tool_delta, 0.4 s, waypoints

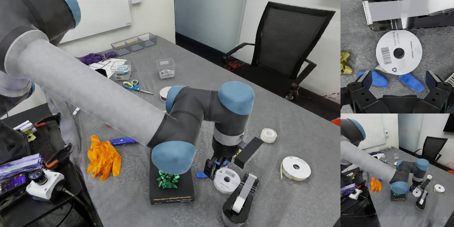R 131 549 344, 0 100 1, -73 0 -68, 85. Camera 601, -3 67 74, 100 5 0

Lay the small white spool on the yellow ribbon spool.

R504500534500500500501
